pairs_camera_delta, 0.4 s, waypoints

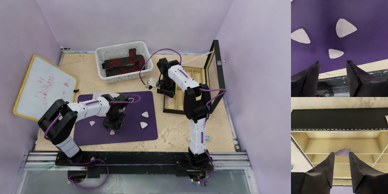R 153 -16 1062, -1 50 86, 11 -86 50, 26. L -183 179 986, -5 50 87, 95 30 -12, 44. Camera 990, 4 -49 -87

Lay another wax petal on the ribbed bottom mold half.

R: position x=-2 y=-6 z=-9 rotation rx=+0.5 ry=-1.2 rz=-0.2 grip=-6 | L: position x=+0 y=+0 z=+0 rotation rx=-0.2 ry=-0.1 rz=-0.2 grip=+1
